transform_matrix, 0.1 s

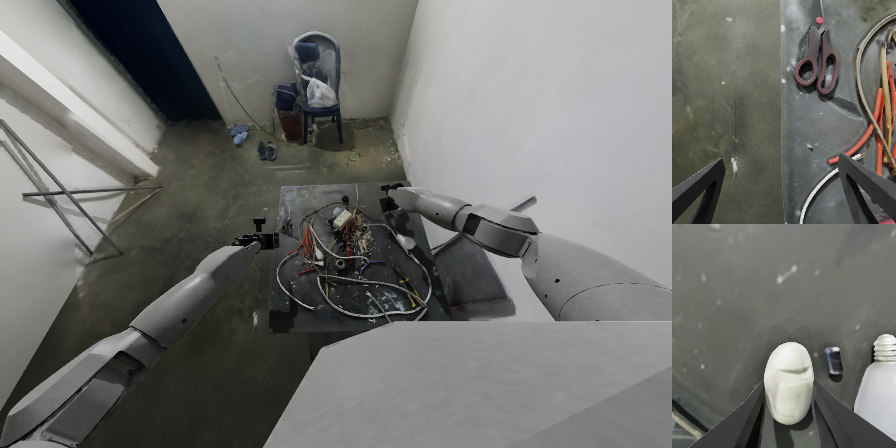R 630 -389 25, 19 -5 -98, -9 -100 3, 34. L 587 247 125, 47 -10 -88, -23 -97 -2, 89. Base. Head -17 63. Camera 176 40 923, 44 -13 -89, -29 -96 0
right matrix: 0.978 -0.085 0.192 0.630 -0.078 -0.996 -0.047 -0.389 0.195 0.031 -0.980 0.025; gripper: 0.034
left matrix: 0.853 -0.235 0.465 0.587 -0.215 -0.972 -0.097 0.247 0.475 -0.017 -0.880 0.125; gripper: 0.089
base: 0.000 0.000 0.000
head: -0.297 1.094

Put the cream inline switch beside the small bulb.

right matrix: 0.974 -0.099 0.203 0.637 -0.090 -0.995 -0.051 -0.394 0.207 0.031 -0.978 0.025; gripper: 0.028
left gripper: 0.090
